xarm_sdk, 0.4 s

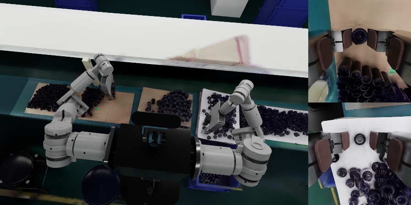R 318 -342 90, 2 11 -99, 99 -17 0, 51. L 530 377 33, 0 -1 -100, -100 0 0, 32. Camera -184 -2 1309, 48 3 -88, 10 -99 2
right.set_servo_cartesian([317.5, -341.6, 89.9, -180.0, -6.2, 80.1])
right.set_gripper_position(431)
left.set_servo_cartesian([530.3, 377.0, 33.1, -179.9, -0.4, -89.9])
left.set_gripper_position(270)

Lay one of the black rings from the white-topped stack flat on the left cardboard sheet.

right.set_servo_cartesian([317.5, -341.5, 90.0, -180.0, -6.2, 80.1])
right.set_gripper_position(448)
left.set_servo_cartesian([528.7, 379.2, 31.3, -180.1, 0.0, -90.1])
left.set_gripper_position(267)
